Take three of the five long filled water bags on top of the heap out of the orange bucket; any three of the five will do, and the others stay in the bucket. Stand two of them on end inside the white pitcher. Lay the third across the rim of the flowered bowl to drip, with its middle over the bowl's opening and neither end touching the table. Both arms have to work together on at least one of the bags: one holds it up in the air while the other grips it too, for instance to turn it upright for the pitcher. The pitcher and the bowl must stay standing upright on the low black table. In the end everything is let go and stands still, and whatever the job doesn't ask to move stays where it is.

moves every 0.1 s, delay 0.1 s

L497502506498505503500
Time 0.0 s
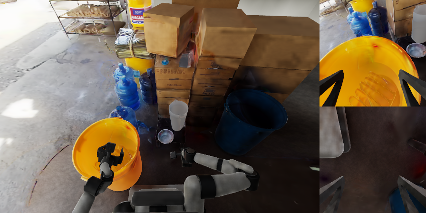C548 R545765354501600502499498600089e600678301 L435694348503539592595526486089e415685225

L494505512497509506500
L487508521494514511500
L488510527492519513500e494456519
L485510530492521516500e494447527
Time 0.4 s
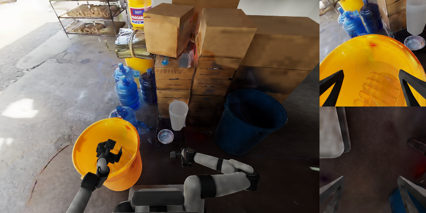C548 R545765354501600502499498600089e600678301 L431696355515547587587536466089e413677229

L486516530490522516500
L486525528488522516500
L488523528489523516500
L493528525490524516500
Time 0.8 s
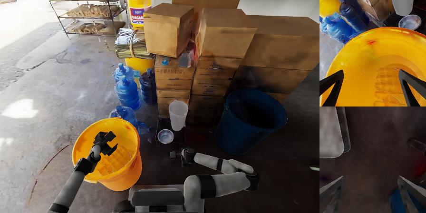C548 R545765354501600502499498600089e600678301 L426702367528562573562546436089e411659243

L494532522490523516500
L498542518489523516495
L500545516489523516495
L504552512489524516493e498495553
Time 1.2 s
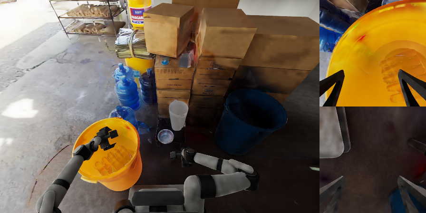C548 R545765354501600502499498600089e600678301 L424715375533578553527546416084e410650263

L505555510489524516500e498501553
L506564505489523515493
L507569502489523516495
L511568502489523515492
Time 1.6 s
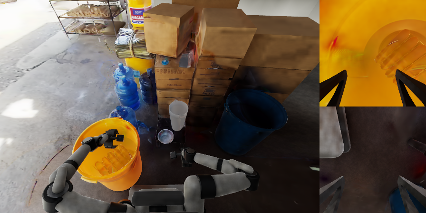C548 R545765354501600502499498600089e600678301 L425737379527591531488535407076e411651284

L513567502490523514495
L513568502491523514492
L514568502491523514495
L514563502491522513493
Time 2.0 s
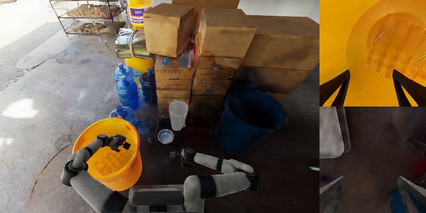C548 R545765354501600502499498600089e600678301 L429766380510599510450513414065e417660307

L514559501491520512500
L511545500493515509495
L509533499495511506500
L504517498497506503500
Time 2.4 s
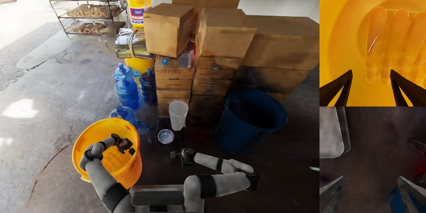C548 R545765354501600502499498600089e600678301 L434782381500600501434501425060e422668319

L499506499
L498501499
L497500499
L497500499
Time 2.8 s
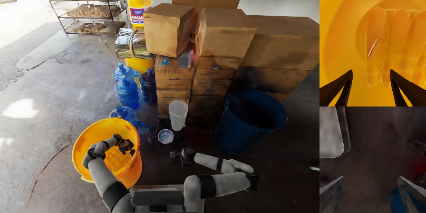C548 R545765354501600502499498600089e600678301 L433783381499600500433500426060e423670320

hold
hold
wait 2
L495512503500501500500
L491523507500503500500
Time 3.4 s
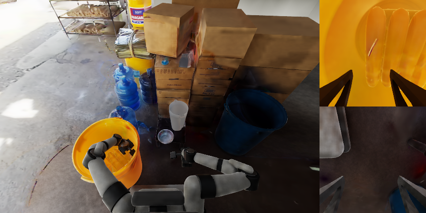C548 R545765354501600502499498600089e600678301 L432783382499600500433499426060e423673321

L489536508500504500500
L496543507499505498500
L501541504499503498500
L503537500
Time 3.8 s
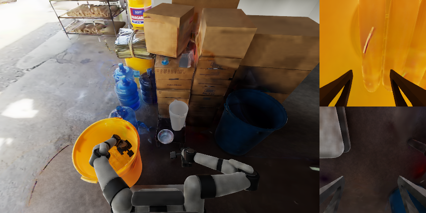C548 R545765354501600502499498600089e600678301 L426797385497600500430498429060e426683326

L506532499
L506529500
L506526499
L506526498
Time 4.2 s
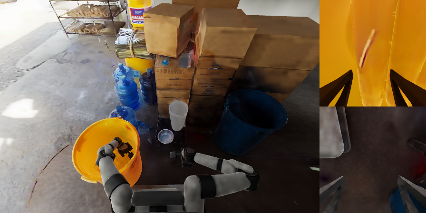C548 R545765354501600502499498600089e600678301 L426807387498600501430499429060e429692329

L505519495
L504511494
L504508494
L504507494
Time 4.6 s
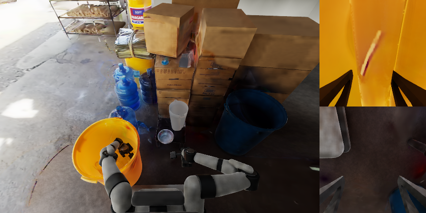C548 R545765354501600502499498600089e600678301 L426810387499600501429499429060e430696329

L504507494
L504506495
L502505495
L501504496
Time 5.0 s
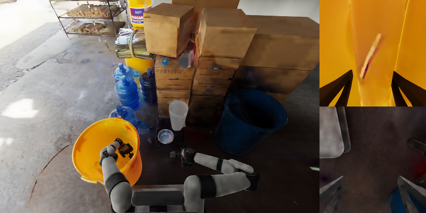C548 R545765354501600502499498600089e600678301 L427811386499600501430500429060e430696329

L501503497
L500502498
hold
hold
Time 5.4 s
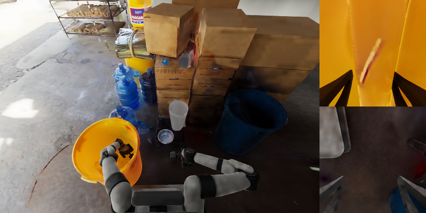C548 R545765354501600502499498600089e600678301 L427812386499600500429500429059e431697329

hold
hold
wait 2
L500499500501500500460
L501499500501500500460
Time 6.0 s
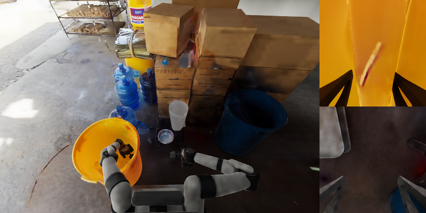C548 R545765354501600502499498600089e600678301 L427812385499600500429499430047e431697329

L503498503501500499460
L502498503500500500460
L501498503501500500460
L502498502501500499460
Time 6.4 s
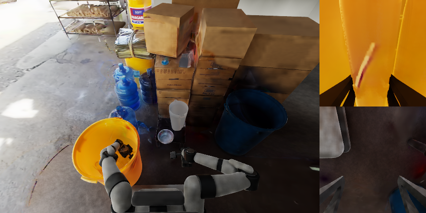C548 R545765354501600502499498600089e600678301 L427812385499600500429499429041e430696329

L500498503
L501499502
L500498502
L500498502
L499488503
L497476505
R499494503501501502500 L493465509
R498489505502503504500 L487458512
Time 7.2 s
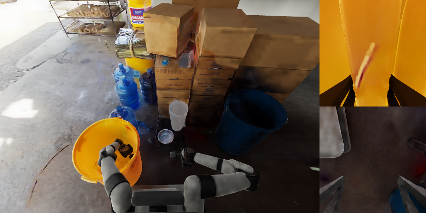C548 R545765354501600502500498600089e600677300 L429807385501600500428501430041e428692328

R498481510503505506500e499482494 L486452510501498501490
R497478510503506507500e498479493 L488448506500498499490
R498468518506508508500 L489441504499497496490
R498463522507509509500 L488434503500495495490
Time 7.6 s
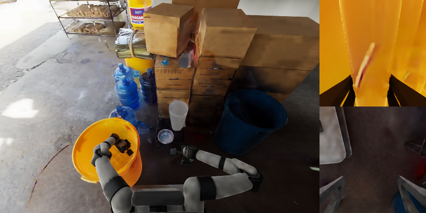C548 R543756358490599506509495599089e600672298 L426788386504600498430502429041e424680324

R498463519506509510500 L488431502500494494490
R495463517505509511500 L489430502500494493490
R495462519506509511500e496479488 L490431501500494493490
R496463519506510511500e495480489 L491431501500495493490
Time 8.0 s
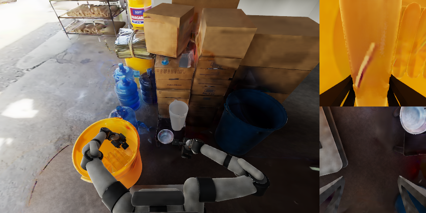C548 R540740366474595516525491596089e600665293 L423760385516599497437508423041e420666316

R498460522507510510500 L492431501500495493490
R496460522507509510500 L492432501501494493490
R498461520506509510500 L495431501501494493490
R498462520505509510500 L497430501500494492490
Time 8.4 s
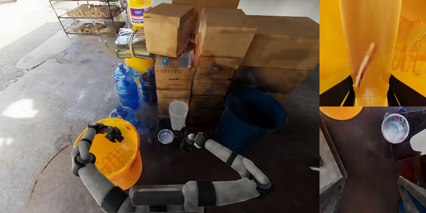C548 R538725373463589526538489592089e599660290 L421735385527596497444513418041e417658308

R498461520506509509500 L509430504500494490490
R497461520506509509500 L517432506500493488490
R495461520505508509500 L527437510500491487490
R496460521505508509500 L538443512499491486490
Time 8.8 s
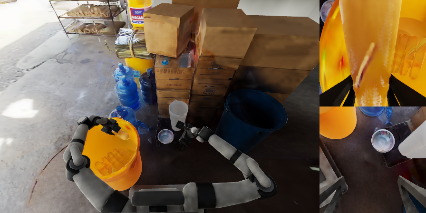C548 R537712380456583535550490586089e599658289 L428714387541591499454520413041e417653304

R494461519505507508500e495492502 L542456511499493488490
R495462518505507508500 L543465511499494490490
R495461519505507508500 L548472513499493488490
R495461519504507508500 L555472516499491485490
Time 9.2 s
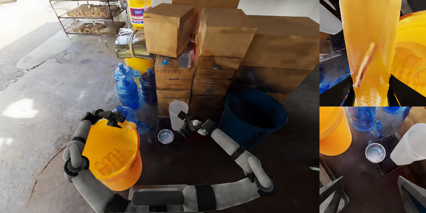C548 R535696388450574545560492579089e597655291 L447700392558582502470523407041e419650303

R495460519504507507495 L564475519499489481490
R494461518504506507495 L569478520499488478490
R494462518504506507500 L570486520498486476490
R494462518504506507500 L569493519497485475490
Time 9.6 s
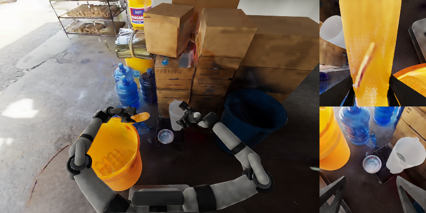C548 R533681395448566554568495573084e595654295 L474694401578560514496526404041e421650306

R494463517504506507500 L567501518496485474490
R494464516504506507500 L567504518496485473490
R495470513503505506500 L566506519496484473490
R496475511502504505500 L566507518496484472490
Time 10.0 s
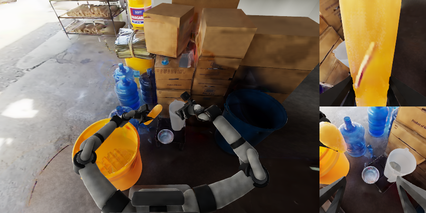C548 R531669401446559560574498568084e593653298 L496698408589535529524518405041e423656313

R497482508502503503500 L563507516497486473490
R497485506502502502500 L561506515497487474490
R498491503 L546503511497490480490
R499495501 L535500507498493485490
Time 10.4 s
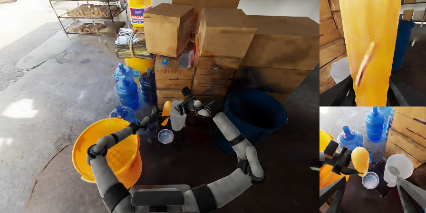C548 R530664403446556563576499566084e592653300 L519703414589507545545503411041e428667324

L516494505500497492490
L505491504501499496490
L498489505
L497490505
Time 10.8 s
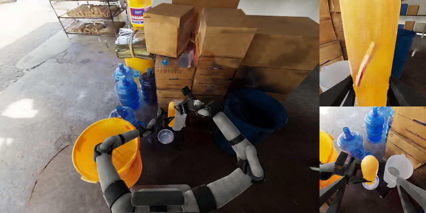C548 R530664403446556563576499565084e592653300 L524704414588503547547499412041e431671328

L498491504
L498491504
L498492503
L500494501
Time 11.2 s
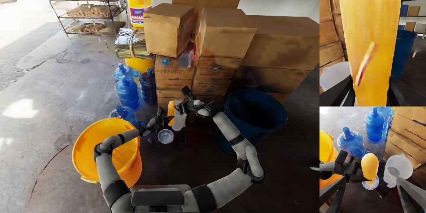C548 R530664403446556563576499565084e591653300 L523703415588502548548499412041e431671328

L500496500
L500498500
hold
hold
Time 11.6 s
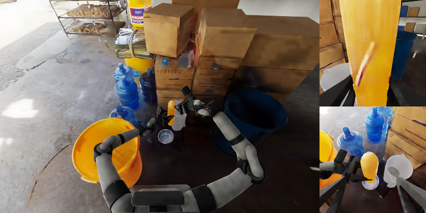C548 R530664403446556563576499565084e591653302 L523702415588501548548499412042e431671328

hold
R495505506499500499500
R490510511498500498500
R483515516497499498500
R481519518496499497500
R480521520496500497500
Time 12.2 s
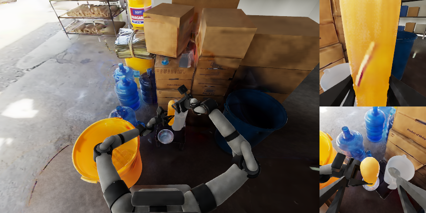C548 R524667410448560561576499565084e587654309 L523702415588501548548499412042e431671328

R479522519496500497500
R483521516496499497500
R488518513497499497500
R494512506
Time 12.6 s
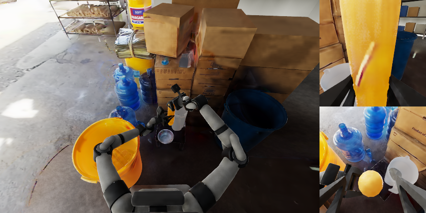C548 R519672415450563560576498565084e582656316 L523702415588501548548499412042e431671328

R497508501
R500507500498500500460
R501506500498500500460
R501506500499500500460
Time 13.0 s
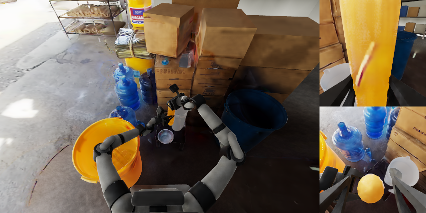C548 R518673416450564559576499565048e581656318 L523702415588501548548499412042e431671328

R501505500499500500460
R500505500499500500460
R501505500499500500460
R500504500499500500460
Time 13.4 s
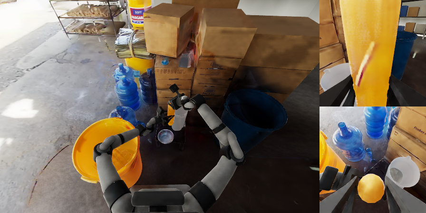C548 R518673416450564559576499565045e581656318 L523702415588501548548499412042e431671328

R500504500
R500503500
R501503500
R501502500
R500502500
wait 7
L500499500501500500531
L500499500501500500531
L500499500501500500527
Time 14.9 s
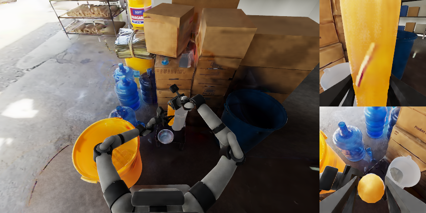C548 R519677415451566557576500565045e581656318 L523699416588498548548500412063e431671328

R499489501503500501490 L499510499498500502508
R497478502506499501490 L498519498496500502500
R497481501505499501490 L498514498497500502500
R499491500 L499507499
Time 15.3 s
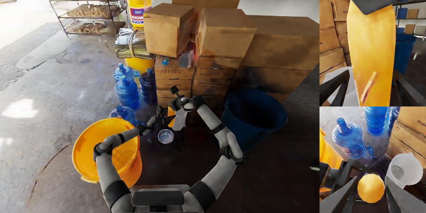C548 R519675416451565558576500565045e581657318 L523700416588500548548500412071e431670328

R500498500 L500502500
hold
L489501494
L478501488
L458502480501501503500
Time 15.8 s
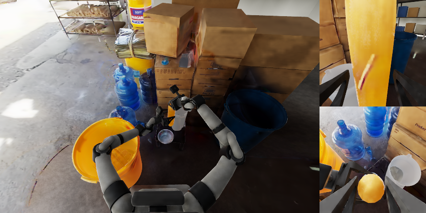C548 R519675416451565558576500565045e581657318 L519702413588502548548499412071e428669324

L448498475502504506500
R505499510501502500490 L440498474504508513500
R510498520502503501490 L437500474505511519500
R515498529502505502490 L437502473505513524500
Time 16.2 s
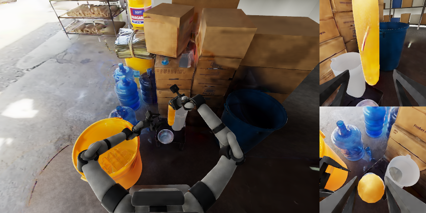C548 R521673421452563561578498563045e579657320 L495704401591519536534512407071e417661310

R516500532502505502490 L438503472505515525500
R515501533502506502490 L439502474505515525500
R513501532502506503490 L437504475505514525500
R512501531503506503490 L436505474505514526500
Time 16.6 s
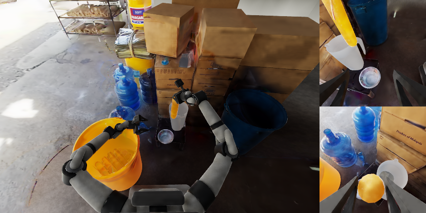C548 R528672432455560567582498557044e575659324 L475706390587546519509523403071e413654299

R512502531503506503490 L437504474505515526500
R513503530504507503490 L439505475505515525500
R512503530504508503490 L440509475505515525500
R512503530504508503490 L442521475505515525500
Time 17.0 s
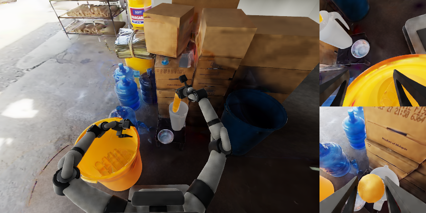C548 R534672445460553574588499548044e570660329 L450710379567574506479526406071e412651291

R512503530504509502490 L445527477505515525500
R509503525503507502490 L453539480504515524500
R506503521503506502490 L459547483503514523500
R500501511502503501490 L471555490503512519496
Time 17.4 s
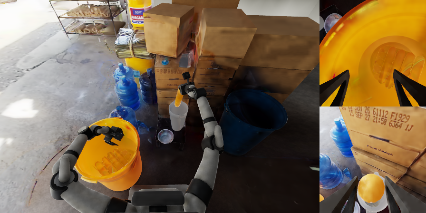C548 R540672455468548582593499537044e564662333 L429725370537593500452519414071e412651290

R496501503 L481560494503511516500
R495501500 L491564497502510512495
R496501500 L495566498501508511500
R497501500 L500567500500507510500
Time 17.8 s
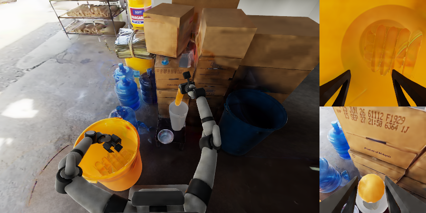C548 R540672456468547582593499537044e562662333 L422750369517599500439510421065e412655297

R497501500 L502568499500508510500
R498501500 L502564499501507509495
R498501500 L500561498501507508495
L500546499500505506500
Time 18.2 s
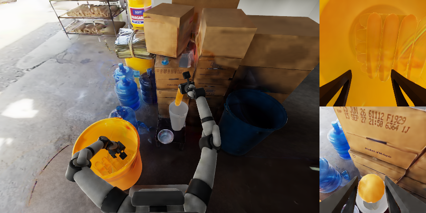C548 R540672456468547582593499537044e562662334 L422775369503600500431502428061e414663307

L499533500500503505500
L500515501
L500504502
hold
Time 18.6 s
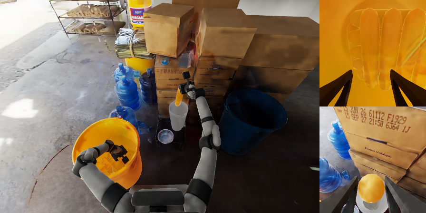C548 R539673456468548582593499537044e561662334 L422784368499600499429499429060e415669312

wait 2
R499512502499500500490 L497511507
R497524505497500499490 L495522512
R496537507496501499490 L496535512
R495543508495501499490 L499541511499500499500
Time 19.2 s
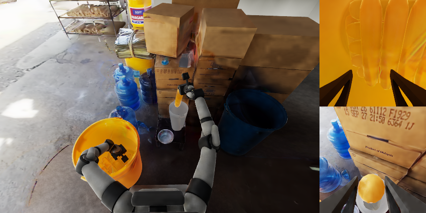C548 R538679458469550581593499537044e560664335 L418790373498600501430499429060e417674316

R497545507495501499490 L502538507
R497542507496501498490 L504534500
R497542507497501499490 L504530498
R497543506497501499490 L503528499
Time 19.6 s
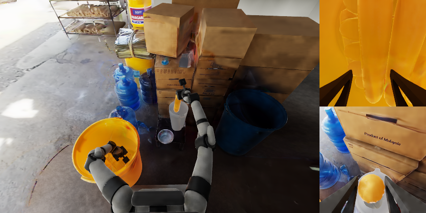C548 R536695460470554579593499536044e558670338 L417803376498600501430499428060e420685322

R500546505497501499490 L504525498
R500546504497502499490 L505524498
R501546503497502499490 L504517496
R500547503 L505510494
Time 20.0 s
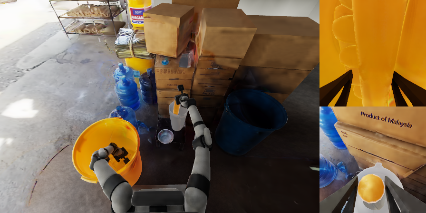C548 R535712462472557577594500534044e556677340 L417810377498600502430500428060e421691324

R500546503498501499490 L505505494
R501546502 L503504495
R499537501 L502503496
R500530501499501500490 L502503496
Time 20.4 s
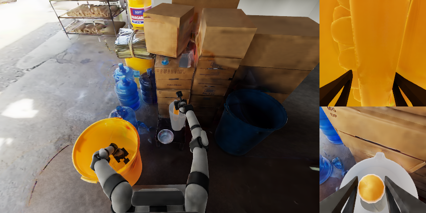C548 R535729463474559577594499533044e553684342 L418811376498600502430500428060e422692324

R500515501 L502502497
R499505501 L501501498
hold
hold
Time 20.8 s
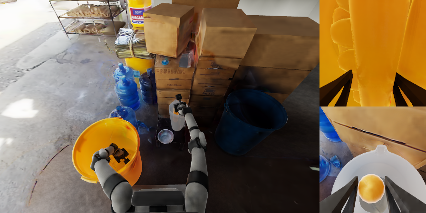C548 R535733463475559577595499532044e552686342 L418812376498600501430500428060e422693324

R502499500
R502499500
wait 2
R497505500 L500500500500500500460
R495511500 L500500500500500500460
